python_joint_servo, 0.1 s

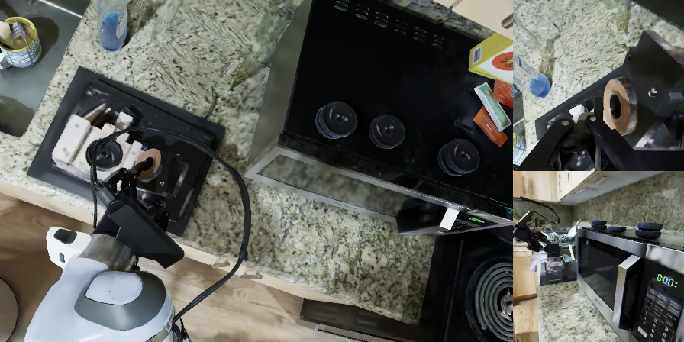R joints 27 7 0 -127 -89 137 -24, 620 185 172, 77 -37 -52, -62 -65 -45, 58. Camera 452 208 1006, 21 -25 -95, -5 -97 24
arm.servo_j([0.473, 0.118, 0.002, -2.214, -1.548, 2.390, -0.427])
arm.gripper.move(0.058)

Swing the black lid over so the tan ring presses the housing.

arm.servo_j([0.500, 0.167, 0.042, -2.107, -1.414, 2.332, -1.044])
arm.gripper.move(0.057)
